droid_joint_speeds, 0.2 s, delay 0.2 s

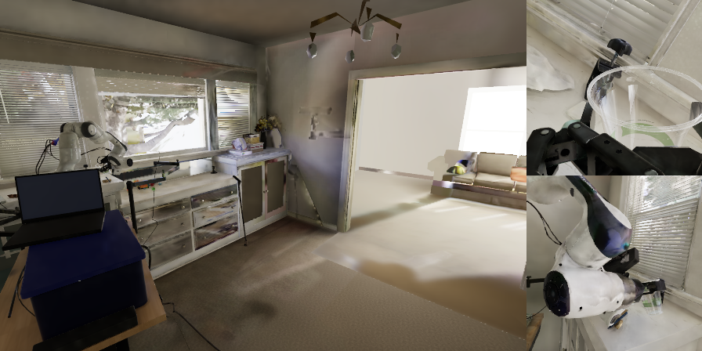R joints -31 8 -11 -132 95 107 17, 570 -199 116, 82 54 -18, 56 -71 43, 88. Camera -2048 -81 601, 79 -56 -25, -58 -82 0

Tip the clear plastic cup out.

[0.00, 0.29, 0.06, 0.31, -0.07, -0.22, 0.63, 0.00]
